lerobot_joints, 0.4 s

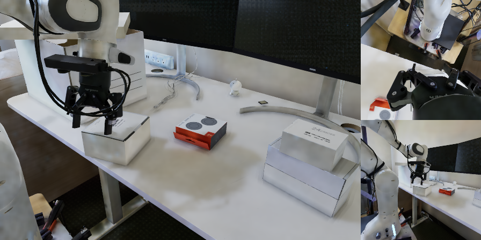R joints -5 -42 22 -154 8 95 -18, 235 69 112, -30 -16 -94, -44 90 -1, 88. Camera -13 -528 472, 59 65 -48, 74 -67 0
{"j1.pos": -4.9, "j2.pos": -41.5, "j3.pos": 21.7, "j4.pos": -153.7, "j5.pos": 8.3, "j6.pos": 95.5, "j7.pos": -17.9, "grip.pos": 100}

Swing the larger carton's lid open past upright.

{"j1.pos": -5.0, "j2.pos": -37.2, "j3.pos": 23.6, "j4.pos": -158.1, "j5.pos": 9.2, "j6.pos": 104.0, "j7.pos": -17.1, "grip.pos": 100}
